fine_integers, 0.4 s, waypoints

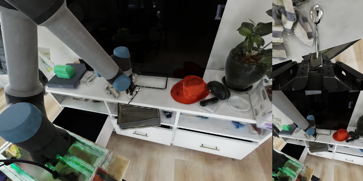R 466 -116 88, 0 1 -100, -14 -99 -1, 22. Camera -35 -472 692, 61 37 -70, 43 -90 -10
46564,-11567,8802,-31282,2169,64,2151

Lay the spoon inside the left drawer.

46448,-11909,8414,-31303,2202,126,2157
